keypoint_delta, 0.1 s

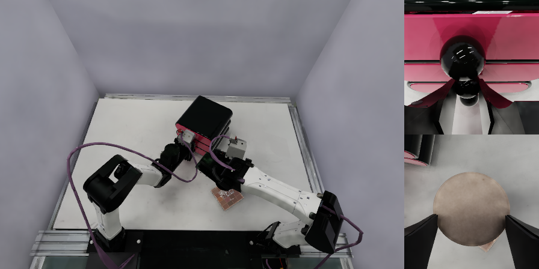R 123 765 340, 25 68 69, 94 0 -34, 79. L -24 843 500, 49 23 84, 86 0 -50, 28. Camera 938, 2 84 55, 100 -3 0

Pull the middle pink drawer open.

R500500500538500486462500514 L485499465473505514522505486
